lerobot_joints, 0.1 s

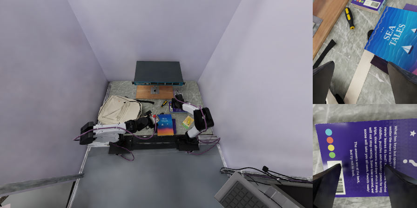R joints 15 91 46 -9 11 16, 349 -232 47, 61 -2 -80, -6 -100 -2, 69. L joints -74 61 34 3 -25 14, 163 10 176, 62 -69 -37, -78 -49 -39, 84. Camera -180 12 975, 51 -3 -86, -2 -100 3
{"right_j1.pos": 15.1, "right_j2.pos": 91.0, "right_j3.pos": 46.0, "right_j4.pos": -9.1, "right_j5.pos": 10.5, "right_j6.pos": 15.6, "right_grip.pos": 78, "left_j1.pos": -74.3, "left_j2.pos": 60.9, "left_j3.pos": 33.6, "left_j4.pos": 3.0, "left_j5.pos": -24.7, "left_j6.pos": 14.3, "left_grip.pos": 96}

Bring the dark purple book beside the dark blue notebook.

{"right_j1.pos": 11.6, "right_j2.pos": 85.4, "right_j3.pos": 46.2, "right_j4.pos": -13.7, "right_j5.pos": 4.1, "right_j6.pos": 24.8, "right_grip.pos": 80, "left_j1.pos": -68.6, "left_j2.pos": 63.3, "left_j3.pos": 36.3, "left_j4.pos": -1.2, "left_j5.pos": -17.1, "left_j6.pos": 0.2, "left_grip.pos": 96}
